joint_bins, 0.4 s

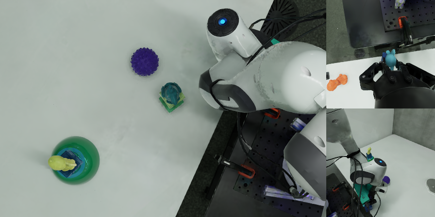R joints -4 18 -23 -152 3 150 -18, 273 -172 128, -33 6 -94, 18 98 0, 36. Camera 415 59 1363, 1 -4 -100, -92 -40 0

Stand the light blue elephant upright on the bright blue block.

129 128 128 128 128 128 128 1
